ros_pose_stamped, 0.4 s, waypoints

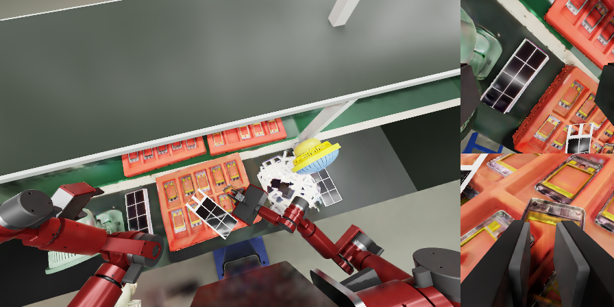R 344 -40 76, 59 53 -61, 67 -74 0, 15. L 419 430 299, 27 1 -96, 64 -75 17, 78. Camera 275 -8 904, 30 -8 -95, -25 -97 0
right_pose: {position: {x: 0.3440, y: -0.0396, z: 0.0757}, orientation: {x: -0.838, y: -0.321, z: -0.413, w: 0.159}}
right_gripper: {position: 0.0148}
left_pose: {position: {x: 0.4192, y: 0.4301, z: 0.2994}, orientation: {x: 0.927, y: 0.349, z: 0.131, w: 0.041}}
left_gripper: {position: 0.0778}

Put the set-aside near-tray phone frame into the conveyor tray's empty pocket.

right_pose: {position: {x: 0.3431, y: -0.0399, z: 0.0866}, orientation: {x: -0.837, y: -0.320, z: -0.413, w: 0.159}}
right_gripper: {position: 0.0282}
